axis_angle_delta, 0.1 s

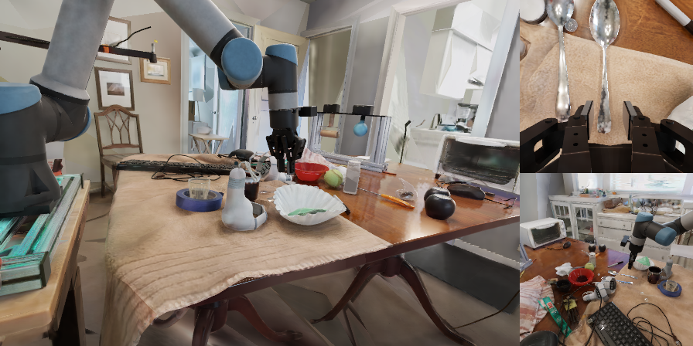R 594 -93 95, 15 -2 -99, 18 -98 4, 29. Camera 200 -677 237, 46 86 -23, 89 -46 8

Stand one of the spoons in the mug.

position: -0.2 0.2 -1.8; rotation: -0.88 0.48 0.00 1.1
